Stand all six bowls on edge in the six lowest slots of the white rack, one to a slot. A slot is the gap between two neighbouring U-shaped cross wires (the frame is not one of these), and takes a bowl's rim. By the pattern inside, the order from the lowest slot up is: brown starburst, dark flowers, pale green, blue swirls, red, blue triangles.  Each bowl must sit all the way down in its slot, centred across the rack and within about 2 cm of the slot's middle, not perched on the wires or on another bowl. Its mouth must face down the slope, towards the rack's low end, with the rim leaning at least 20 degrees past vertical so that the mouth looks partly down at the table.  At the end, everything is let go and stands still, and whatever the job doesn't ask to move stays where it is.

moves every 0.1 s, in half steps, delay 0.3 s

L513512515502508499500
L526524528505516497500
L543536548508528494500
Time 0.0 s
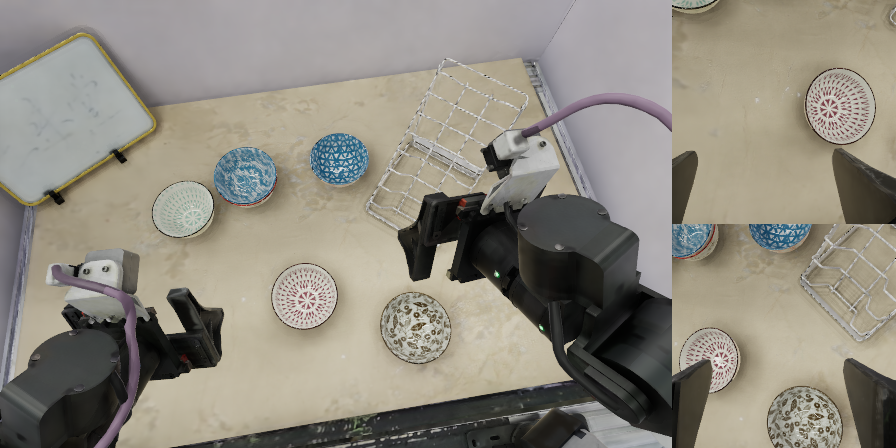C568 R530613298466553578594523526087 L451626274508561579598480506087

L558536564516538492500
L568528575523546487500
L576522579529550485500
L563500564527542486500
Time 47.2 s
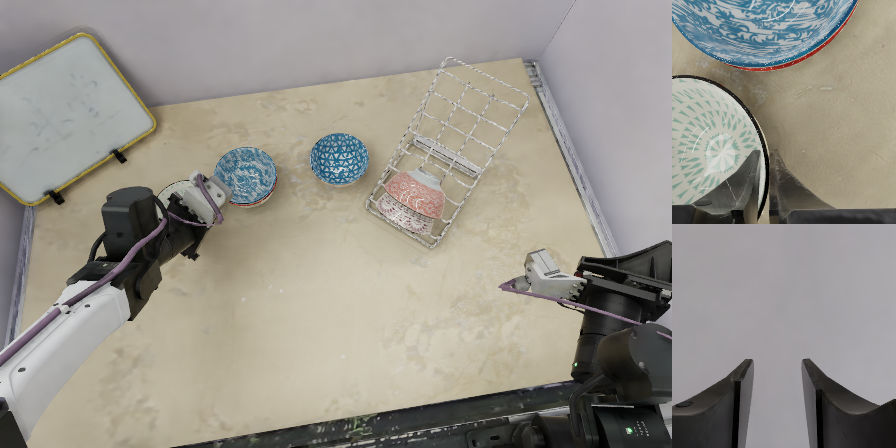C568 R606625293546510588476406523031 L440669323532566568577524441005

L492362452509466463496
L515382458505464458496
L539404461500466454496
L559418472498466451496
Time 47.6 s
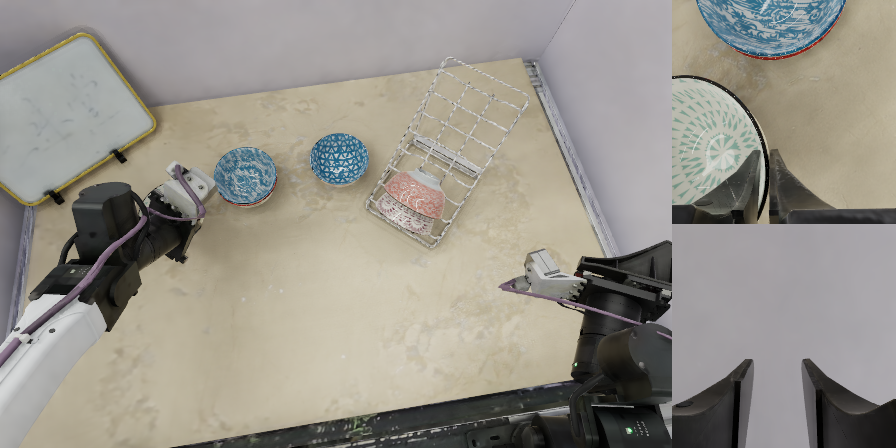C568 R606625293546510588476406523031 L439652317531562572584517449005

L573418482500466450496
L580410497505464451496
L581400508510460450496
L580396518512458451496
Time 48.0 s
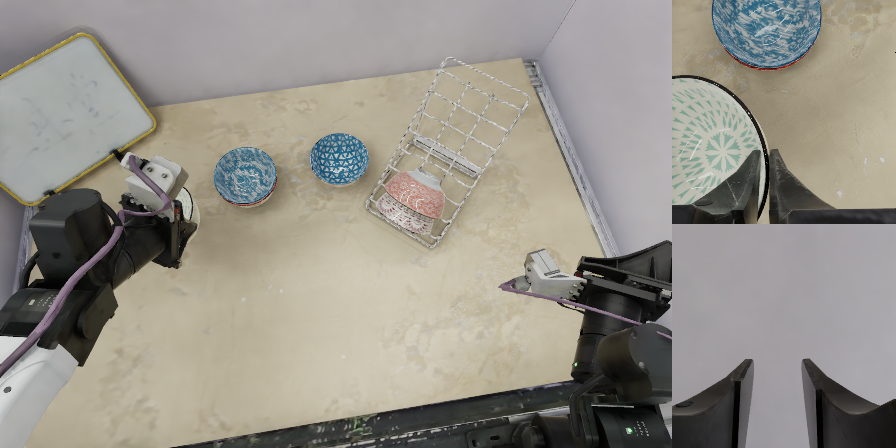C568 R606625293546510588476406523031 L447641311533558574592496462005

L580394525513456448496
L575398532516458448496
L571400537518458449496
L550418538518464459496
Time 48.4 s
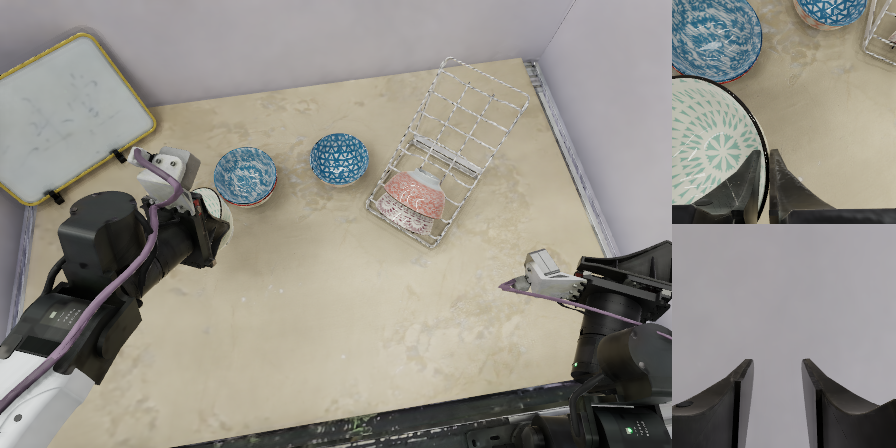C568 R606625293546510588476406523031 L462633309535553577594476475005

L554422543520464458496
L560424549518464456496
L550432546519468460496
L559426544521468457496
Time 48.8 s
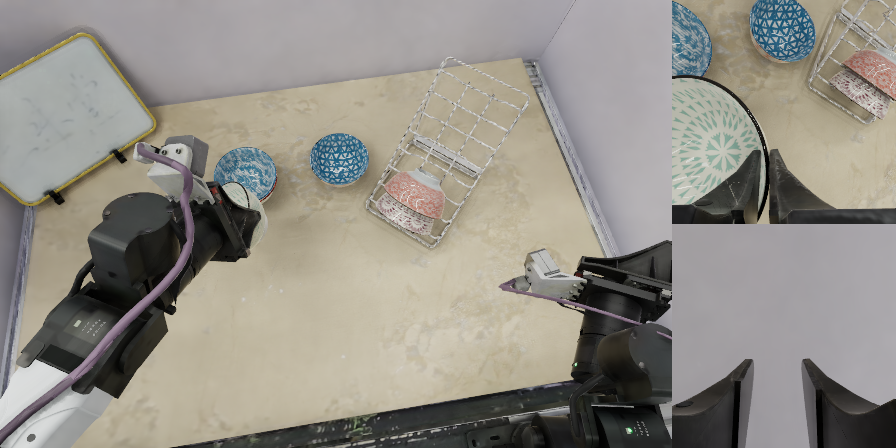C568 R606624293546510588476406523031 L472625310533546582590459487005

L560420546522466454496
L550422546521470459496
L559416544523468455496
L561416543522466451496
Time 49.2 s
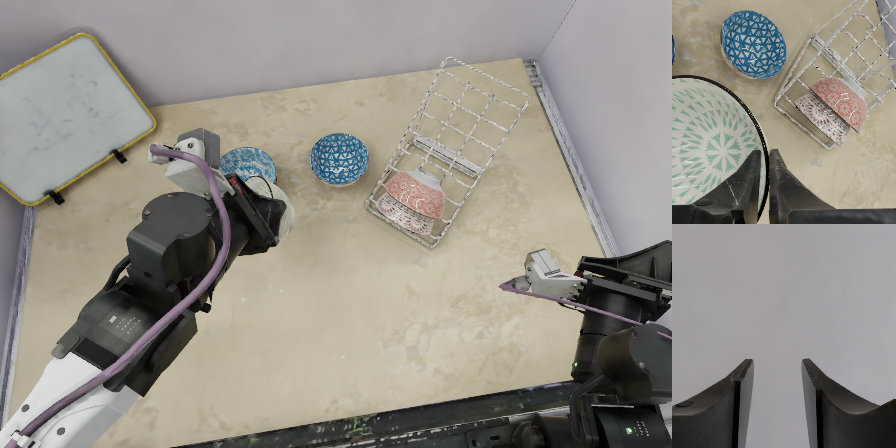C568 R606624293546510588476406523031 L482622312529542586585447497005

L547424541522470458496
L556422539523470453496
L559420540523466448496
L545424537521470457496
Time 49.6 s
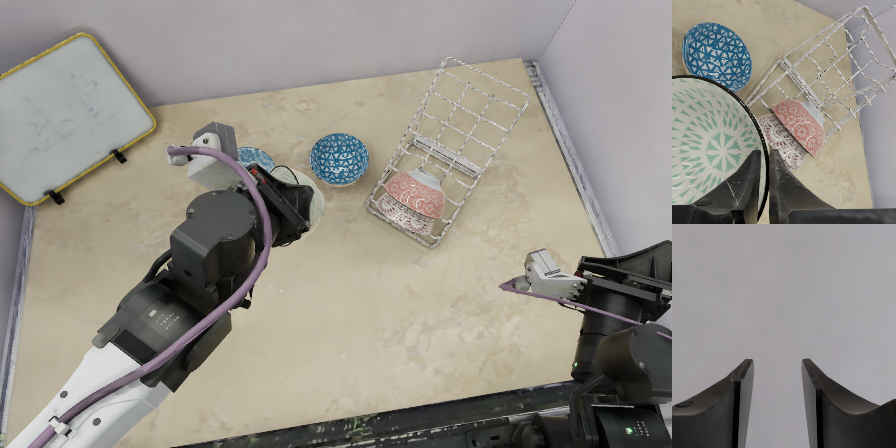C568 R606624293546510588476406523031 L492617315527535590576435503005

L555418535522470451496
L557418534523466448496
L566414537524462440496
L577416535525462437496
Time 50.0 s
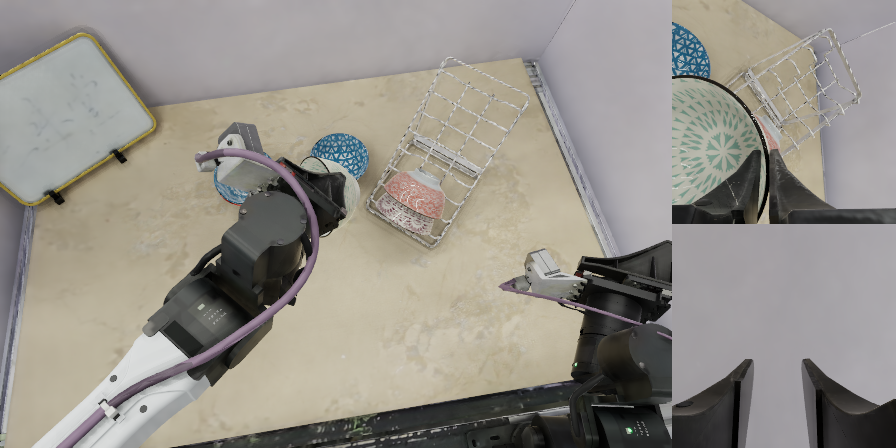C568 R606624293546510588476406523031 L502614317523529593565425508005

L573422530526462434496
L565422531524460433496
L559424530523458431496
L557428527525458430496
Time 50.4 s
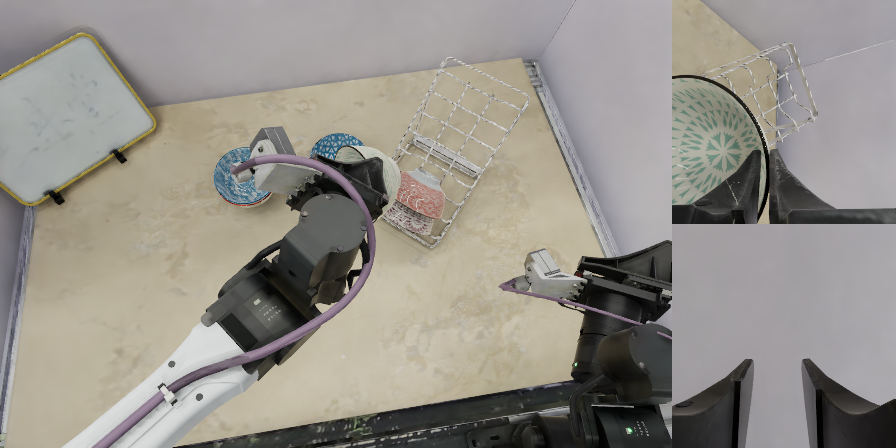C568 R606624293546510588476406523031 L515609320517521596548413510005

L555440523525460430496
L553454522523460431496
L546478522521462435496
L537490519521464438496
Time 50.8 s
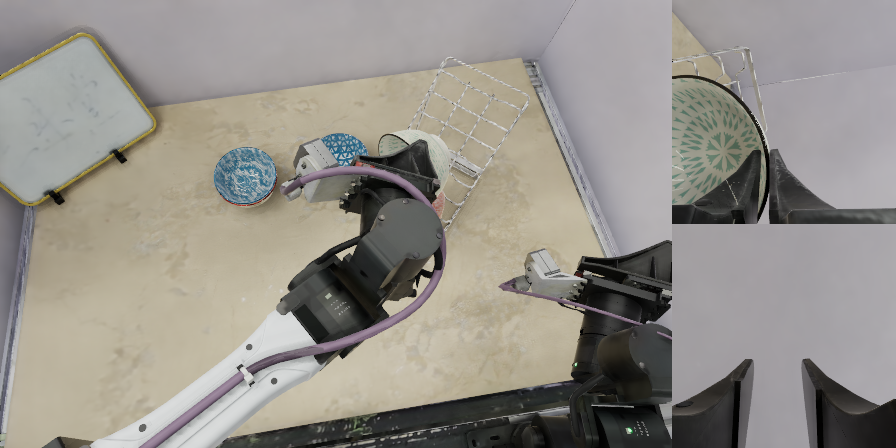C568 R606624293546510588476406523031 L528605324507511599525404509005

L516492513516470448496
L505492511516474455496
L498486508515476458496
L497480507516478460496
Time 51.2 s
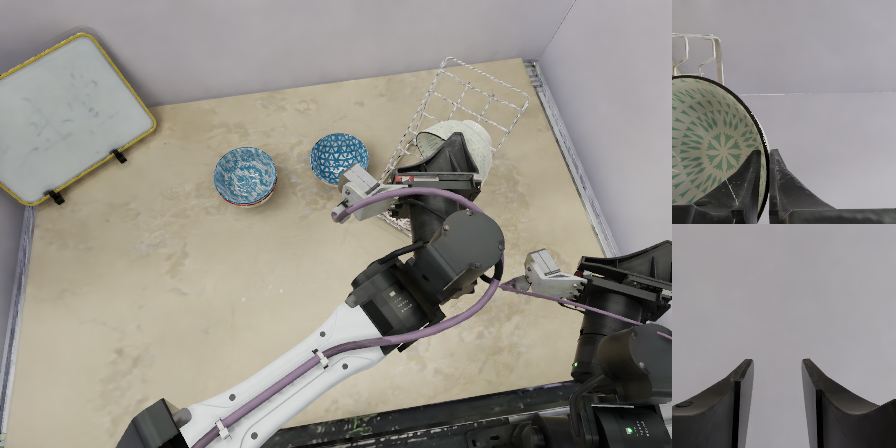C568 R606624293546510588476406523031 L539609326496506600503400506005

L501484504514482464496
L501488502513486469496
L500488500511488473496
L498488501511488473496
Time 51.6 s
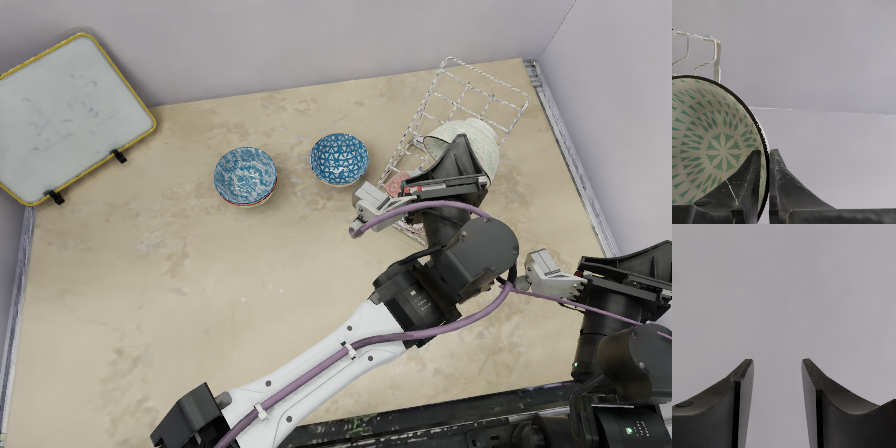C568 R606624293546510588476406523031 L540612328489504599493400503005

L498488501511488473496
L499490503511488473496
L498490501509490477496
L497486499508492480496
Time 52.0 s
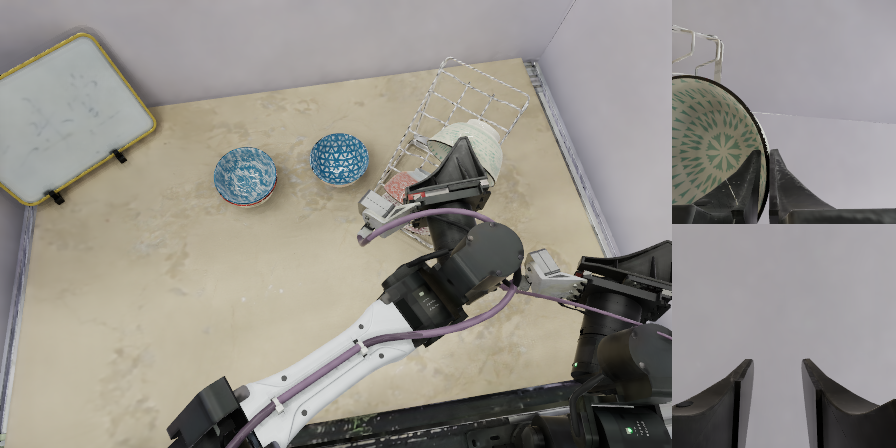C568 R606624293546510588476406523031 L541614328486503599488401501005

L495480496508494483496
L493476497509494484496
L493476497509494484496
L495476496509494484496
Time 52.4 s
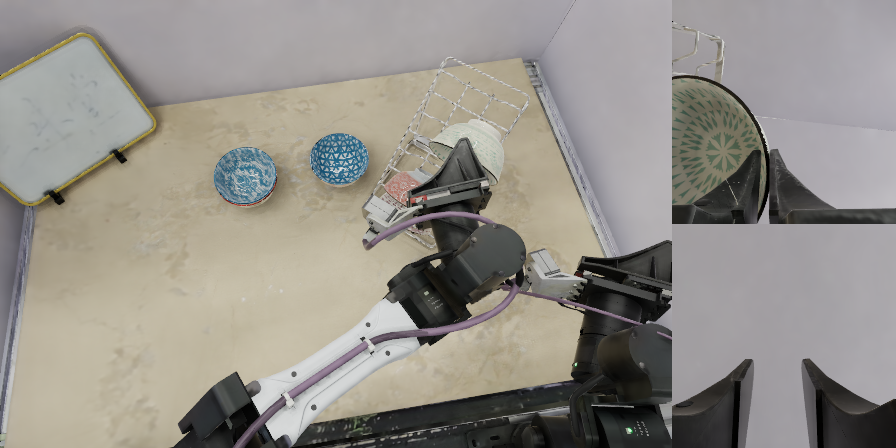C568 R606624293546510588476406523031 L542615329485503599485401500005

L495480496508494487496
L498486497505496489496
L499496498
hold
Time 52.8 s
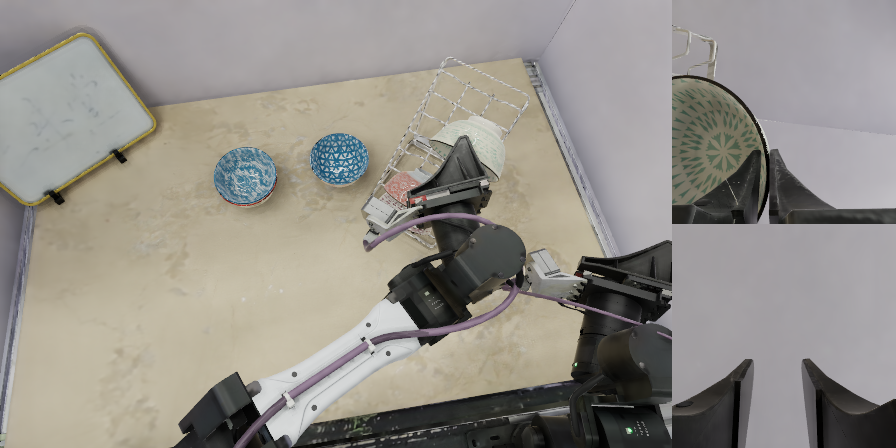C568 R606624293546510588476406523031 L541613328483500598480402497005

L501506502
L502506503
L502506503
L501504502
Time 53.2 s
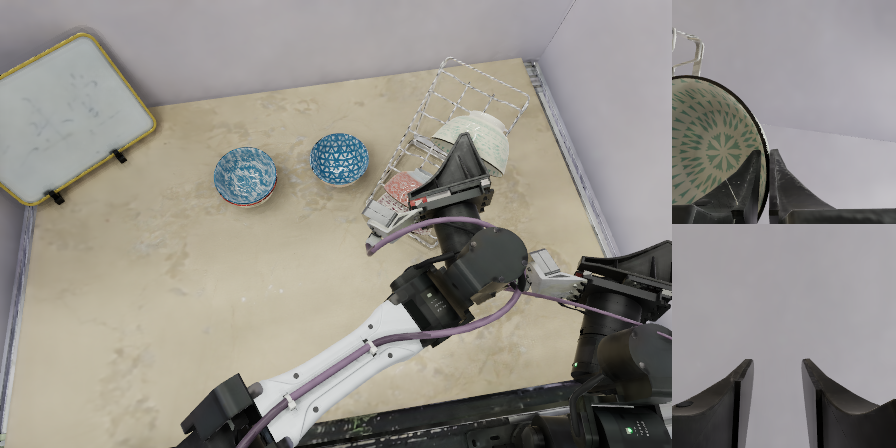C568 R606624293546510588476406523031 L541612328481499598477403495005

hold
hold
hold
L486508515500504500496
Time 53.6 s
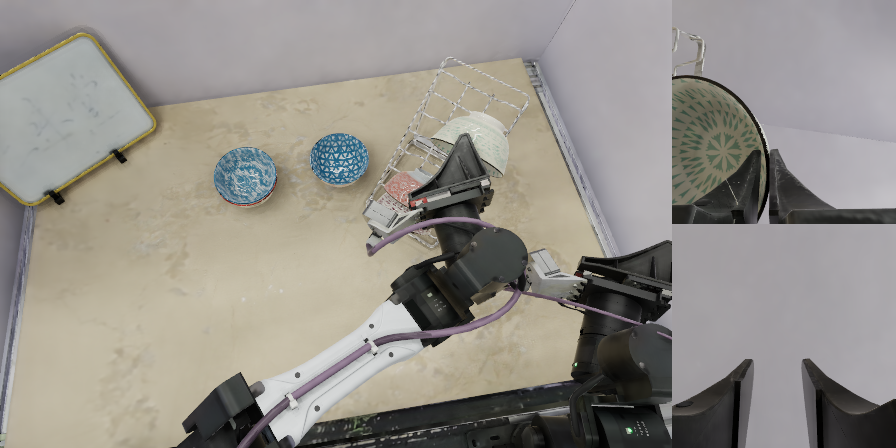C568 R606624293546510588476406523031 L541612328481500598476403495005

L472514526501506494496
L460532534502506496496
L449540539501506497496
L444534535507502493496
L449520525514502488496
L467512508516502484496
L484512498515500487496
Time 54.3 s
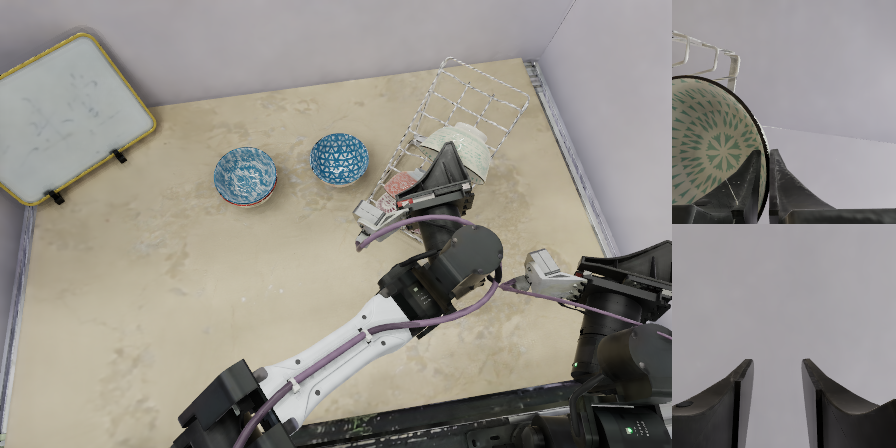C568 R606624293546510588476406523031 L536626333483503598481402500005

L496504493512502492496
L501520497509502496496
L503542498
L503550498
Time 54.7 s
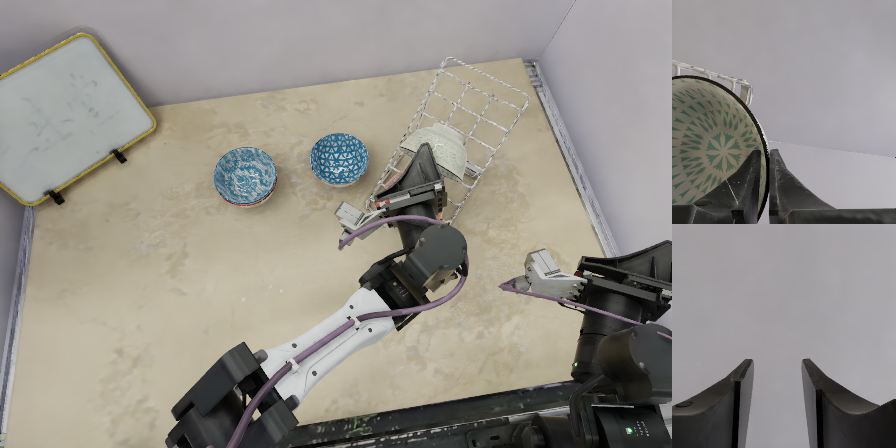C568 R606624293546510588476406523031 L532628335481498598474404493005

L498550494502502506496
L494540487503502505496
L492526488
L495524489
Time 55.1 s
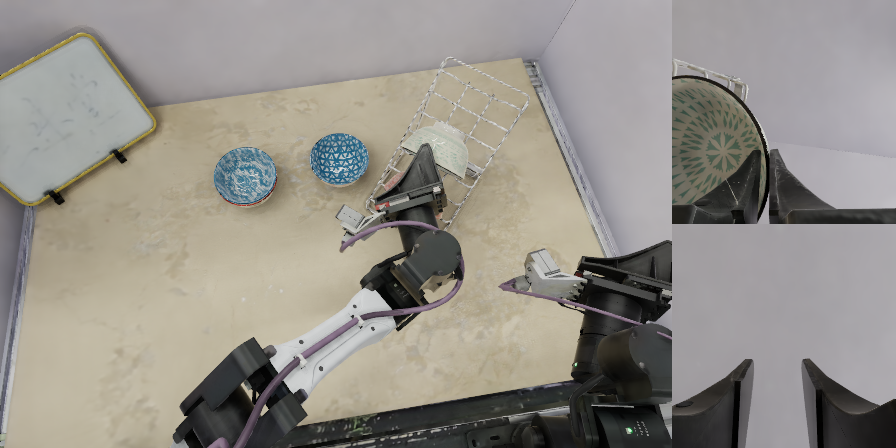C568 R606624293546510588476406523031 L532631336481497598472404491005

L498526489
L498534489499502506496
L498542489497502507496
L499546488497502509496
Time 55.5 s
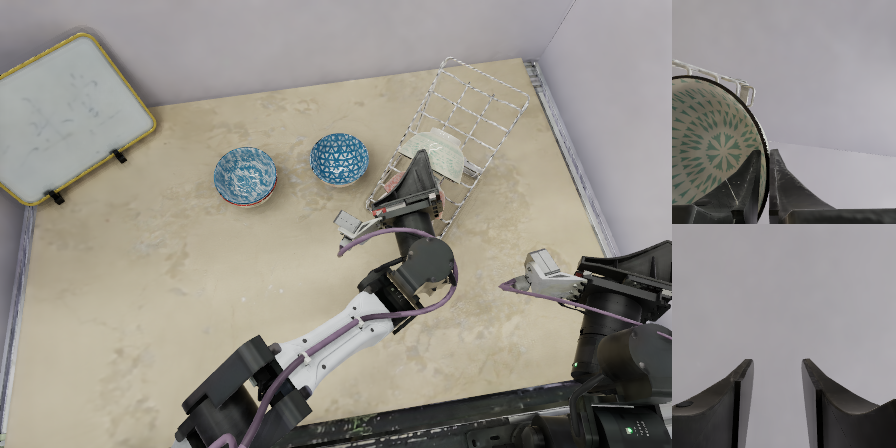C568 R606624293546510588476406523031 L531632335481495598471405489005

L500540490496502508496
L502534492496502508496
L502534492497502509496
L502534492497502509496
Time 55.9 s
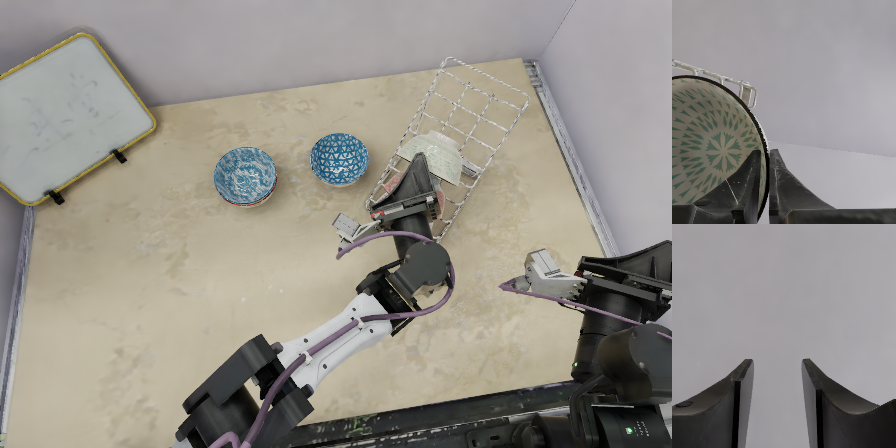C568 R606624293546510588476406523031 L531634334481495598470405489005

L502534492497502509496
L502534492497502509496
L503532493495502511496
L504530495493502512496
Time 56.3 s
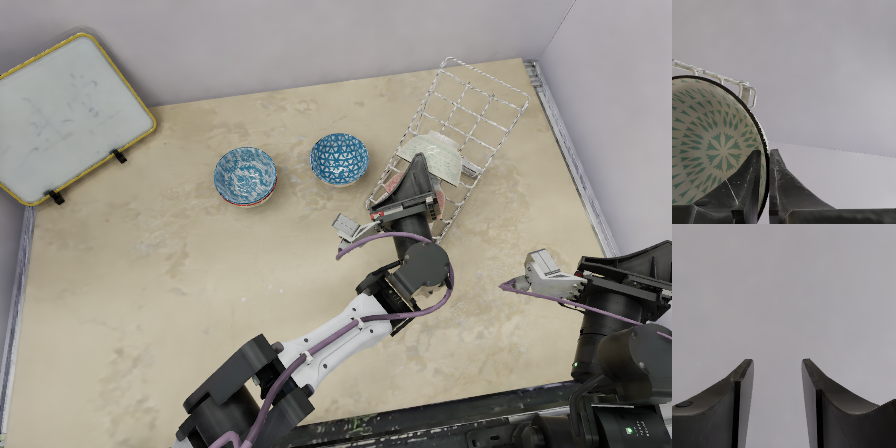C568 R606624293546510588476406523031 L531634334481494598470405488005

L506530498492502513496
L508528497492502513496
L506528498492502513496
L506528498492502513496
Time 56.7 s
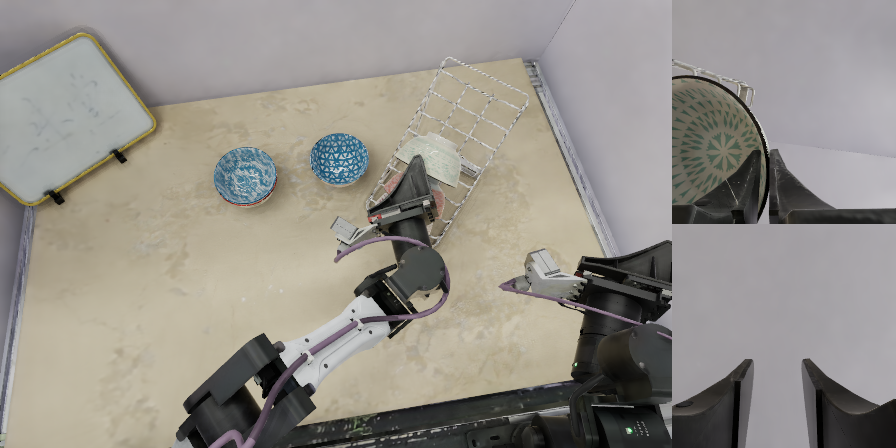C568 R606624293546510588476406523031 L530635334481493598468406487005

L506526498492502513496
L507524500492500513496
L507522500493500512496
L507522500493500512496
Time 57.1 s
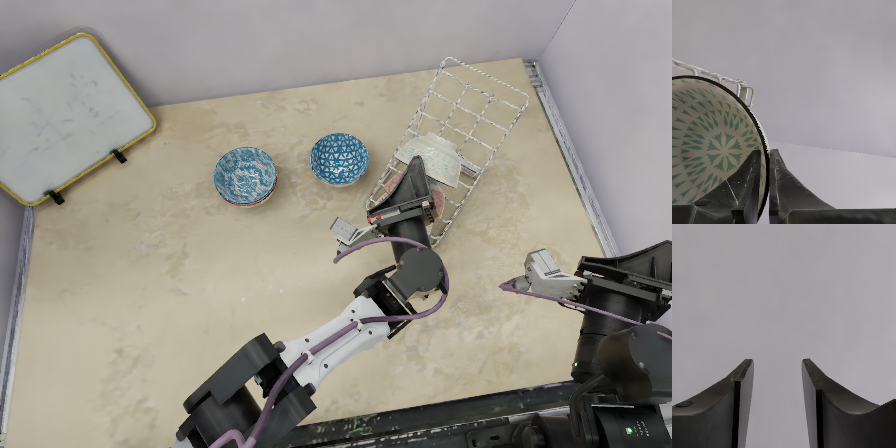C568 R606624293546510588476406523031 L530635334481493598468406487005

L507522500493500512496
L506520498493500512496
L504520499493500512496
L498504501
L492476503507498488496
L494476502508498487496
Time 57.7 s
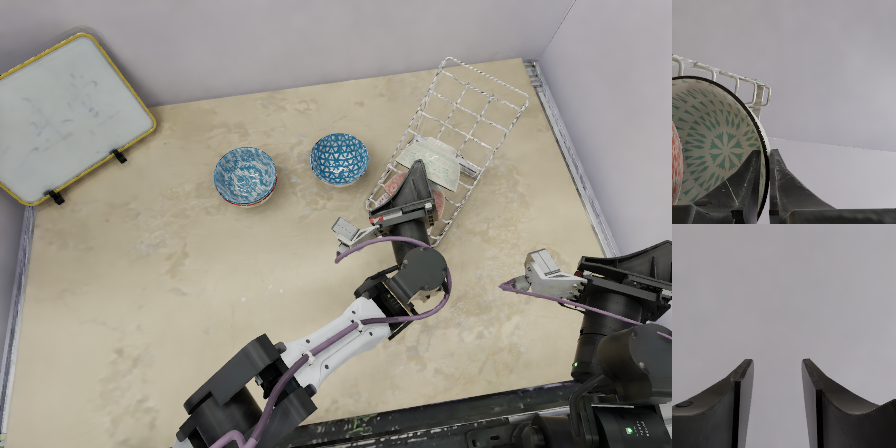C568 R606624293546510588476406523031 L532641333483497598478403494005

L495478503507498488496
L495478503507498488514
L495478503507498488511
L495480503507500488509
L492474503508500487500
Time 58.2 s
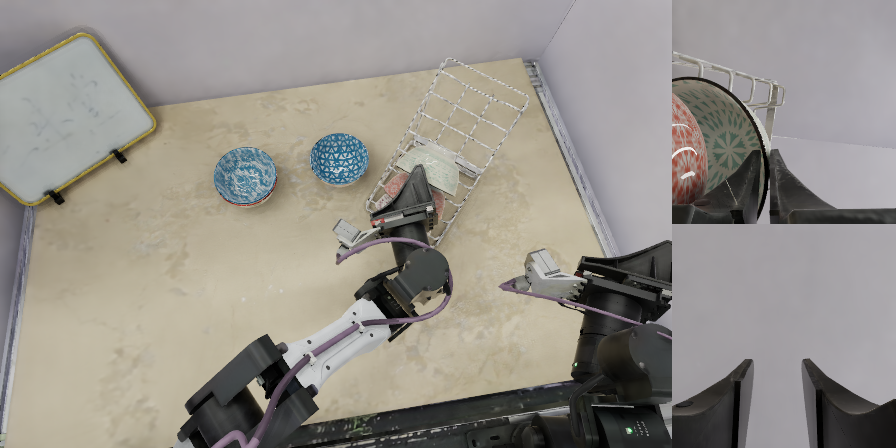C568 R606624293546510588476406523031 L532641333483497598478403494005

L492466503508500487500
L494466502508500487500
L492486496504500492500
L492504491500500500500
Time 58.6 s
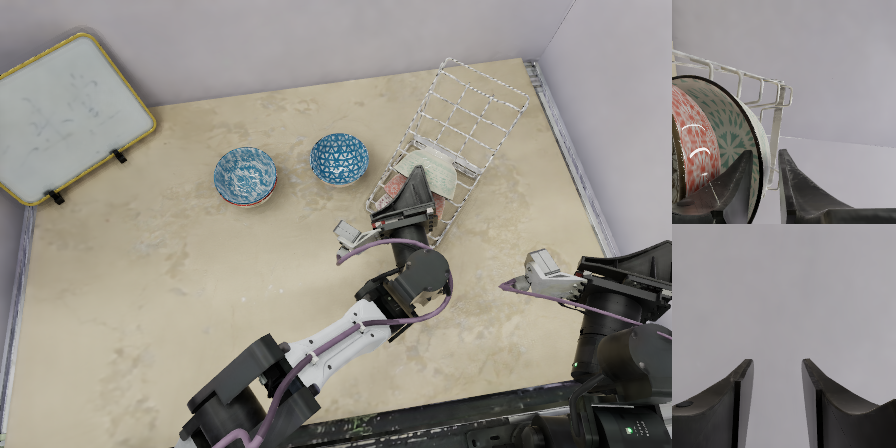C568 R606624293546510588476406523031 L532642333483498598480402495016

L486512483
L483518475
L479514469
L476514465
L474512462
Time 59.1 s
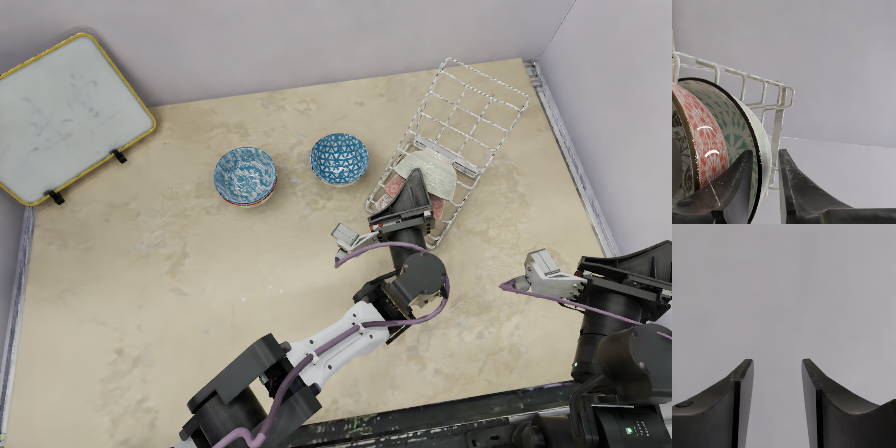C568 R606624293546510588476406523031 L530645332483497598479403494015

L471510464
L461496471495504513500
L452480479493508522500
L440466490491514533500
